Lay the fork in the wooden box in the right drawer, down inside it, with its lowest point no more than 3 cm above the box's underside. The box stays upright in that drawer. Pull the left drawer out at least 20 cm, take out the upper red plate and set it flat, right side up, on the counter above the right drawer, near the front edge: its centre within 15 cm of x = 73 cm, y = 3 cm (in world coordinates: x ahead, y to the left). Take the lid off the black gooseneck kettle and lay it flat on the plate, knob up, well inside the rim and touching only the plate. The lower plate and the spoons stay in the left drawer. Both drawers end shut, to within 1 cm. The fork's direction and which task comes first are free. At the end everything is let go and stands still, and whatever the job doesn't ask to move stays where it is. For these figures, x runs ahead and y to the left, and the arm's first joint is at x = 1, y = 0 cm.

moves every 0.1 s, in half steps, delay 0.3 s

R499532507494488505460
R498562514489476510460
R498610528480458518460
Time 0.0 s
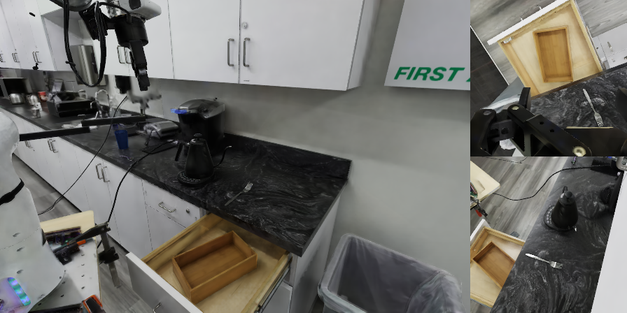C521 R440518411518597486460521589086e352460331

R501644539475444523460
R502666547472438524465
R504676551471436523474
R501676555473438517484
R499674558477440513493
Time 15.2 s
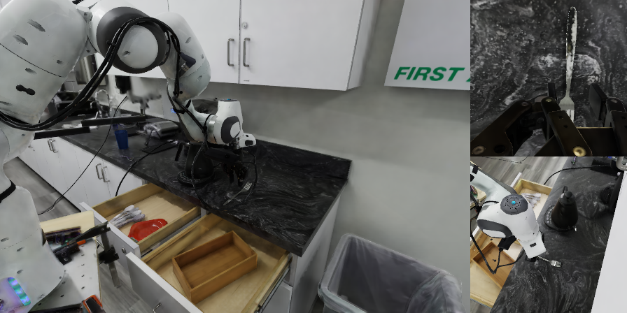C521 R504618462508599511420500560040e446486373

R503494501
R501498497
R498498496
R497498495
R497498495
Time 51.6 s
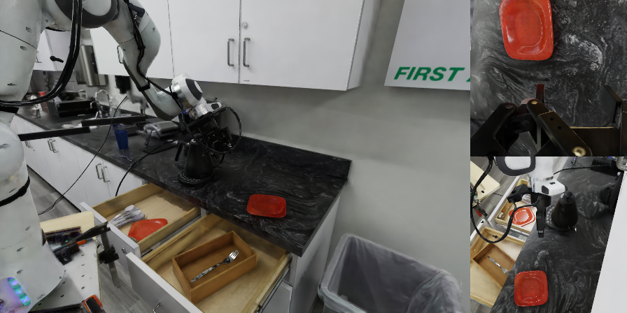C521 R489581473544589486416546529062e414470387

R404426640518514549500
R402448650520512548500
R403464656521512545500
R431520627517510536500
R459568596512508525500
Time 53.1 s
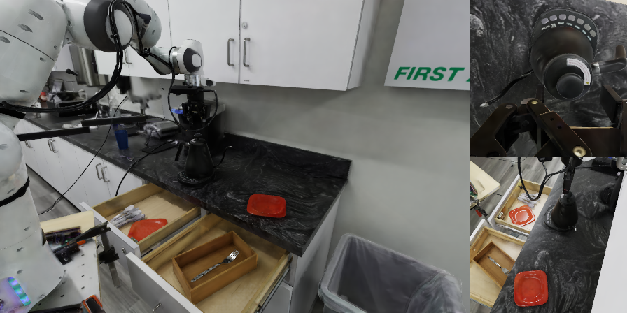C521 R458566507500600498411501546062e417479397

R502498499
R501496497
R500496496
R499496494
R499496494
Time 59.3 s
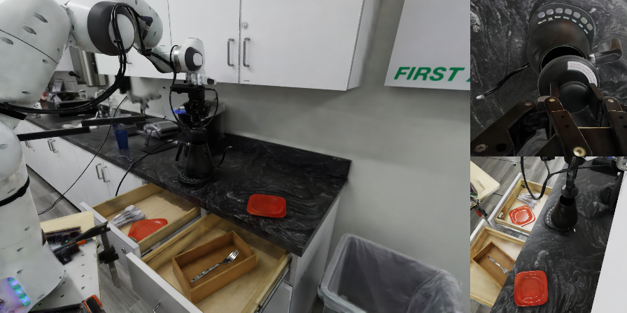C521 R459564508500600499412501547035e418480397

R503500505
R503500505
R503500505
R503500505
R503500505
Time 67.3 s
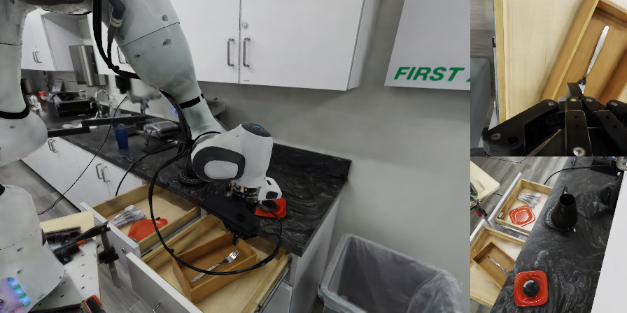C521 R500619374488598513418483555000e434468346

R422524349511506495500
R429536359508506494500
R449560396506504493500
R467582425506502493500
R486598460503500492500
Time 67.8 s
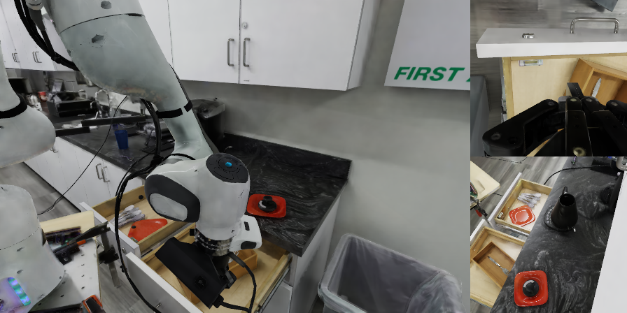C521 R484624344486597521422476557000e430466334

R498608481503500492500e582574457
R507608492501500493500e584582463
R516606492501500493500
R520580491499500494500
R519554489499500494500
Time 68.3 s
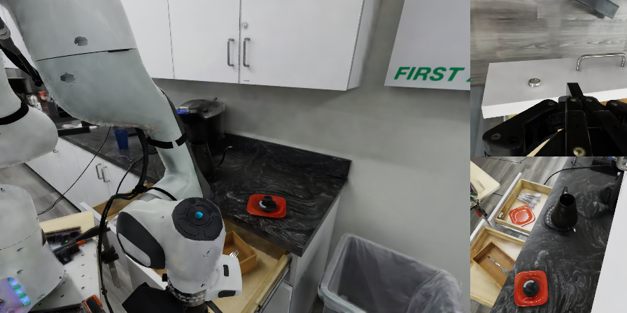C521 R477637336486596523422475558000e435472325

R520530486499500494500
R517516485497500493500
R517510485497500493500
R513510485497500493500
R508508489497500495500
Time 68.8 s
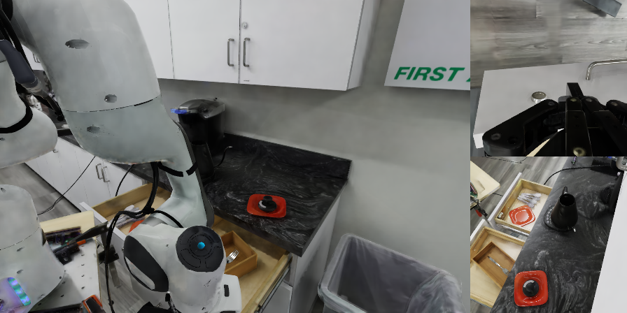C521 R478646336486596525422474557000e443479322

R504508494
R503506496
hold
hold
hold
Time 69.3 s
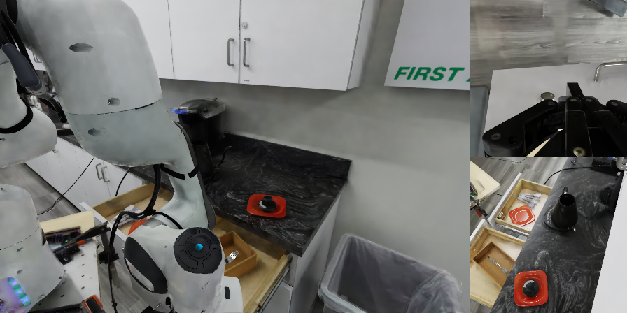C521 R479647335489597523422477558000e444480322

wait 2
R507498510
R515500522
R522500532
R525502539
R540504556510504498500
R553504575519506493500
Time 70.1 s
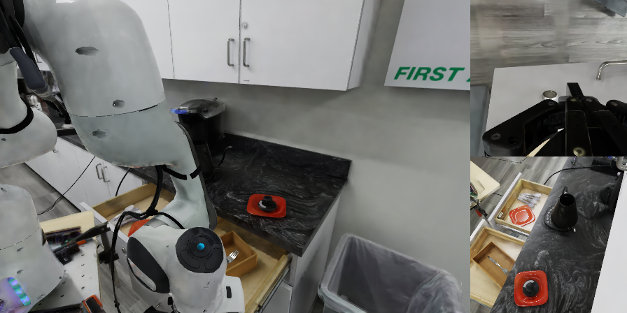C521 R481648336489597523421478557000e444481322

R570506598530508488500
R588508622539506484500
R599510637544506481500
R605510643546506481500
R607510644545506479500
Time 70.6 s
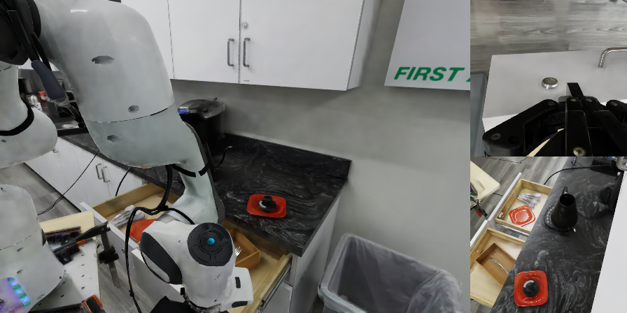C521 R488648346494595531421476556000e446485320

R606510642543506480500
R607510640543506480500
R608508637542506480500
R609504634542508480500
R611502633540508481500
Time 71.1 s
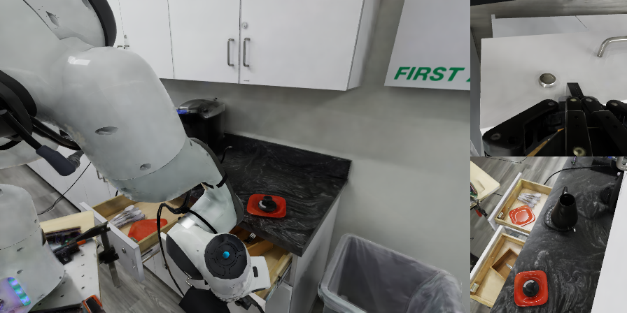C521 R504649369504585553419472551000e450499308

R612500631536508483500
R610498627533506485500e524628495
R602496614524506489500e528600518
R591496599515504491500
R573496576509504496500
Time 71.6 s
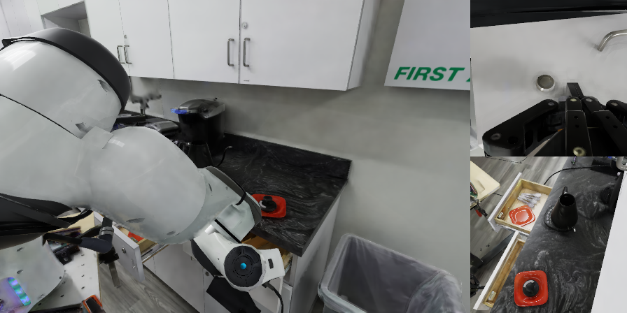C521 R519651391512572568418469548000e455518304

R560492558
R551488542
R545486534
R535486523
R529486515
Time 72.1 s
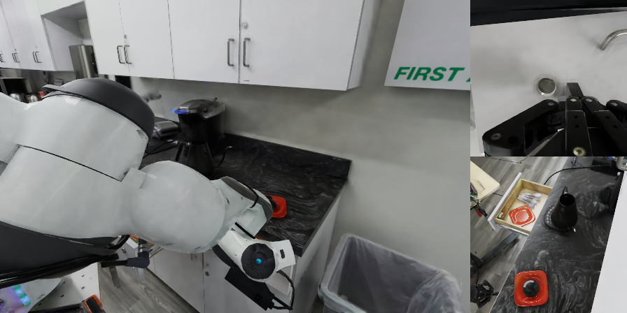C521 R529652405515567572417469547000e459528309

R524486509
R521484508
R519484507
R517484508
R514486507
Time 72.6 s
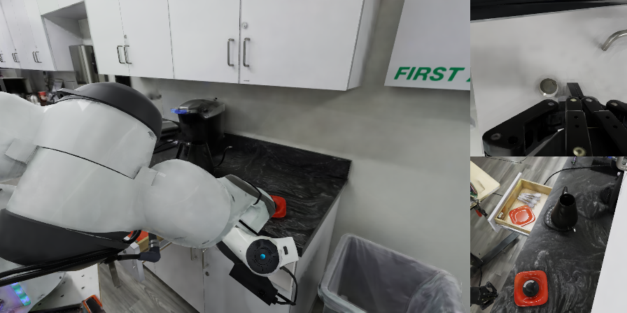C521 R531653406516567572417469547000e460529311

R508488507
R503492507
R498496505
R495498503
R495500503
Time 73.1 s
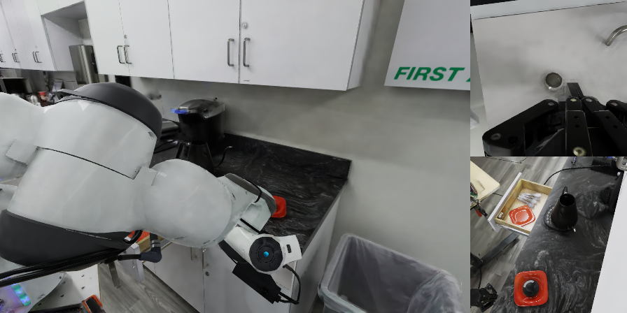C521 R534651407517567572418469548000e460529311

R495500503
R494500501
R494500501
R476488476
R455476451
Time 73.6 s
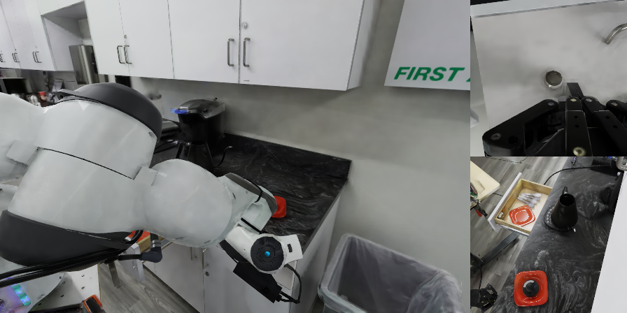C521 R534651407517567573418469548000e460529310

R421460426496498502500
R391448405490496502500
R351442426476492509500
R321442453461490516500
R301448490446488521500
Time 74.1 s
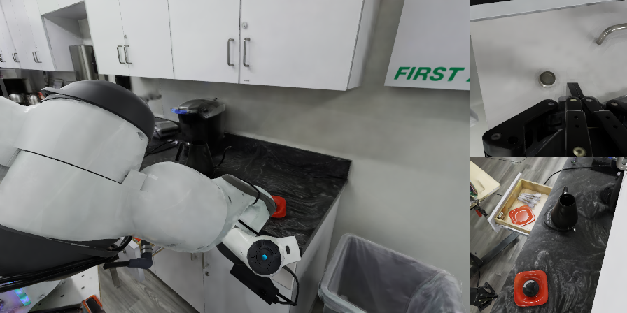C521 R529647403516565574419466547000e458524308

R293454506437490525500
R298458506430490526500
R307458498427490523500
R320452487425492520500
R329446483429494518500
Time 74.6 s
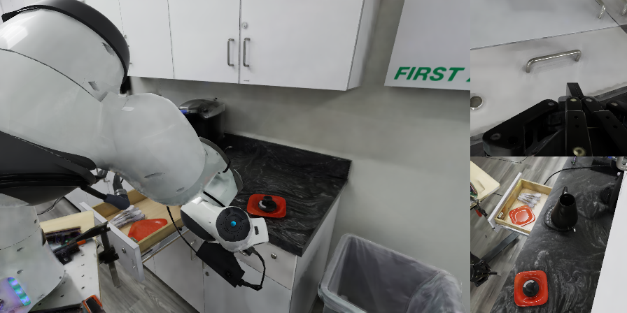C521 R496639408498578563420461545000e453502317

R334438485431494517500e343340717
R338432490435496517500
R342432492438496514500
R343438494441496510500
R341446495440498504500
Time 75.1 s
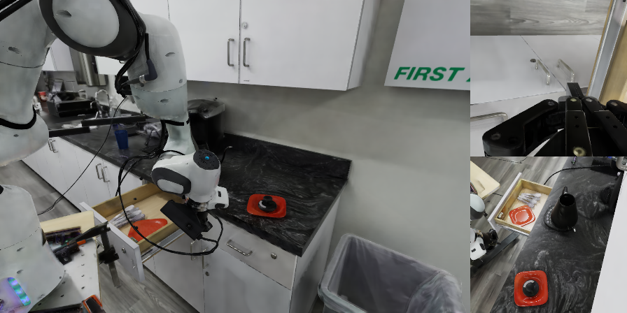C521 R460635417476593527421465551000e441476356

R341456495440498499500
R341464495441498492500
R342472497441498488500
R351486493444498484500
R360500493447498485500
